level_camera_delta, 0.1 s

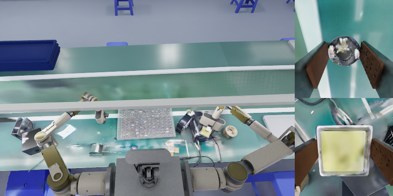R 434 1220 489, -10 98 -19, -88 0 48, 71. L -366 1300 626, 0 100 0, 3 0 -100, 44. Camera 1372, 0 84 54, 100 0 0

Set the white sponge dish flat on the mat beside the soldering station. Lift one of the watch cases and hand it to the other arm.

R508500488500500500496 L500500500500500500496
